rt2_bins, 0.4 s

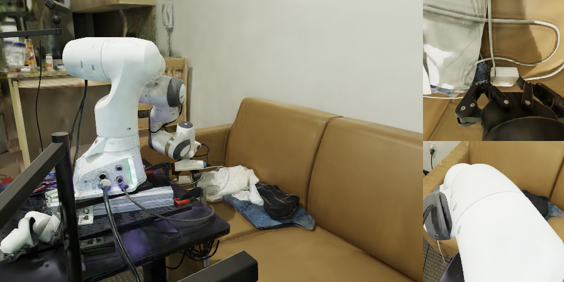R 490 542 43, 15 34 -93, -92 40 0, 72. Camera -272 -900 752, 51 80 -30, 84 -54 0

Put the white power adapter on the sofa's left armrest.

0 122 125 183 133 127 142 166
